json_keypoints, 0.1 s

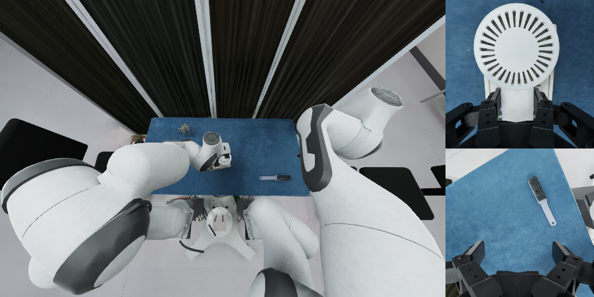R 319 -396 331, -1 1 -100, -89 46 1, 85. L 322 26 78, 0 0 -100, -98 -21 1, 39. Camera 99 -22 884, 35 0 -94, 2 -100 0
{"right": {"points": [319.8, -396.8, 451.1, 365.5, -420.2, 330.6, 272.4, -371.8, 331.6]}, "left": {"points": [323.0, 26.1, 198.0, 293.7, 19.3, 78.1, 351.1, 31.9, 77.8]}}

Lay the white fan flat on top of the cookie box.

{"right": {"points": [319.7, -396.8, 451.1, 365.3, -420.1, 330.5, 272.1, -371.7, 331.6]}, "left": {"points": [323.0, 25.3, 192.2, 313.2, 23.1, 72.2, 332.7, 27.4, 72.2]}}
